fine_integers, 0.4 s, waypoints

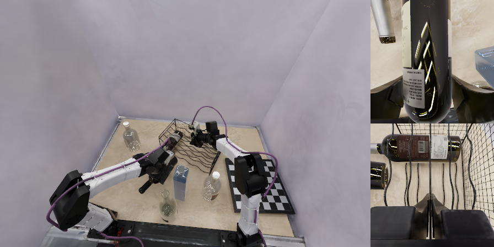R 470 -44 122, 36 76 -54, 90 -44 -1, 3. L 253 127 91, 40 -12 -91, -46 -88 -9, 74. Camera -94 -27 873, 70 3 -72, 8 -100 3
47029,-4367,12216,-20211,-12614,-10942,338,25310,12737,9130,29613,-7510,6708,7389

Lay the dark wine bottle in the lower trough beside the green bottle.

48119,-4384,11714,-20033,-12923,-11545,0,28178,11170,9523,29244,-7531,7345,3304
